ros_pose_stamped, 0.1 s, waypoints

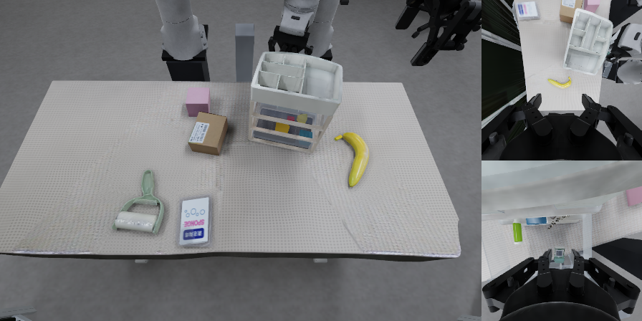R 218 121 104, 8 -5 -100, -32 -95 2, 43. L 485 258 395, 0 0 -100, -100 3 0, 85. Camera 841 -27 659, -45 0 -89, 0 100 0
right_pose: {position: {x: 0.2175, y: 0.1210, z: 0.1037}, orientation: {x: 0.986, y: -0.162, z: 0.042, w: 0.018}}
right_gripper: {position: 0.0426}
left_pose: {position: {x: 0.4852, y: 0.2582, z: 0.3949}, orientation: {x: 0.698, y: -0.716, z: 0.003, w: 0.000}}
left_gripper: {position: 0.0849}

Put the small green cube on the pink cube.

right_pose: {position: {x: 0.2188, y: 0.1250, z: 0.1004}, orientation: {x: 0.986, y: -0.160, z: 0.041, w: 0.007}}
right_gripper: {position: 0.0432}
left_pose: {position: {x: 0.4848, y: 0.2582, z: 0.3950}, orientation: {x: 0.698, y: -0.716, z: 0.002, w: -0.003}}
